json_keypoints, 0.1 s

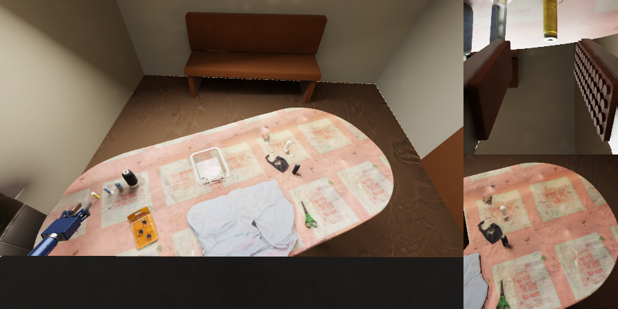R 327 -506 701, 78 1 -63, 2 -100 1, 75. L 384 663 89, 88 8 -47, -9 100 0, 35. Base. Camera 23 1 929, 61 1 -79, 0 -100 -1
{"right": {"points": [233.6, -507.5, 776.6, 326.2, -458.6, 701.0, 328.0, -553.7, 701.7]}, "left": {"points": [278.6, 653.2, 145.7, 381.5, 690.6, 89.3, 386.7, 635.6, 89.4]}, "base": [0.0, 0.0, 0.000]}

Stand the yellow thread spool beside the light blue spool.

{"right": {"points": [233.6, -507.5, 776.5, 326.2, -458.7, 701.0, 328.0, -553.8, 701.6]}, "left": {"points": [265.8, 653.0, 163.2, 368.5, 690.9, 106.7, 373.9, 635.0, 106.8]}, "base": [0.0, 0.0, 0.001]}
